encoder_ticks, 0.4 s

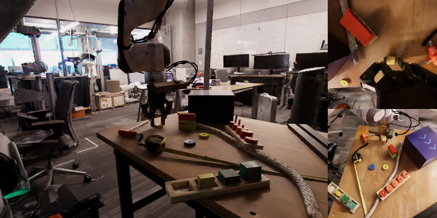R joints -5 43 41 -100 -38 129 -28, 572 335 16, -1 -1 -100, -99 16 1, 40. Camera 64 -311 258, 63 75 -22, 76 -65 -3
1986,2537,2518,912,1616,3519,1733,40

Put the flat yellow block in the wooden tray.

1987,2535,2515,909,1616,3530,1733,40
